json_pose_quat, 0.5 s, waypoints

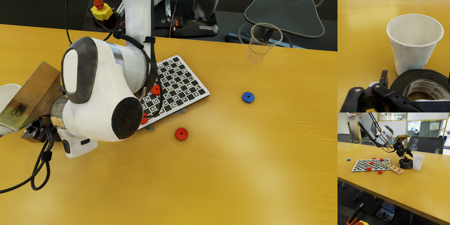R 657 -243 76, -29 -81 -50, -94 34 0, 84. Camera 894 95 543, -44 1 -90, 1 100 1
{"arm": {"position": [0.657, -0.243, 0.076], "rotation": [0.408, 0.498, -0.709, 0.288], "gripper": 0.084}}

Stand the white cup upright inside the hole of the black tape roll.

{"arm": {"position": [0.650, -0.273, 0.075], "rotation": [0.408, 0.498, -0.708, 0.288]}}
